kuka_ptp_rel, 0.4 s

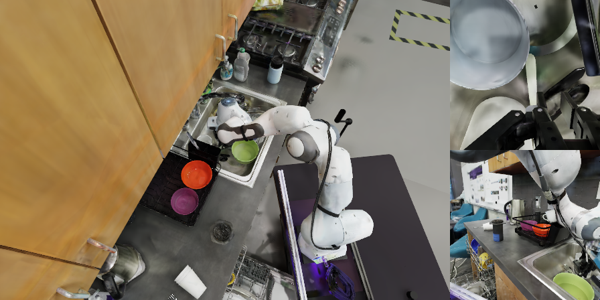R joints -87 48 32 -96 -19 135 -84, 551 368 61, -12 11 -99, -82 -58 3, 23. Camera -182 421 1445, 45 -4 -89, -10 -99 0

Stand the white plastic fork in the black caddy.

PTP_REL {A1 0.46, A2 1.83, A3 -0.12, A4 1.69, A5 -1.29, A6 0.29, A7 -2.74}
GRIP(23.6)
